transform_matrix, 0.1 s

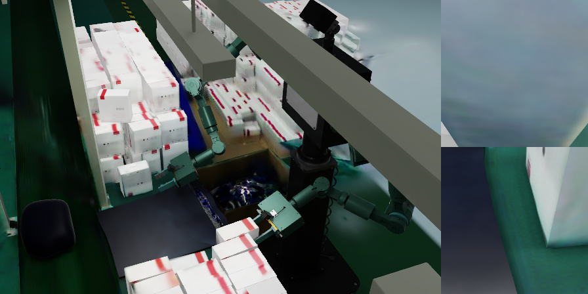R 538 -265 65, 91 -5 -41, -5 -100 0, 80. L 357 312 220, 91 10 -40, 11 -99 0, 61. Camera 873 1409 1403, -28 -77 -56, -94 35 0
right matrix: 0.409 -0.053 0.911 0.538 -0.018 -0.999 -0.050 -0.265 0.912 0.004 -0.409 0.065; gripper: 0.080
left matrix: 0.397 0.111 0.911 0.357 0.047 -0.994 0.100 0.312 0.917 0.004 -0.400 0.220; gripper: 0.061

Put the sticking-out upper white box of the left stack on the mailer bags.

right matrix: 0.409 -0.027 0.912 0.538 -0.007 -1.000 -0.026 -0.277 0.913 0.005 -0.409 0.068
left matrix: 0.399 0.112 0.910 0.357 0.048 -0.994 0.101 0.312 0.916 0.003 -0.402 0.220; gripper: 0.043
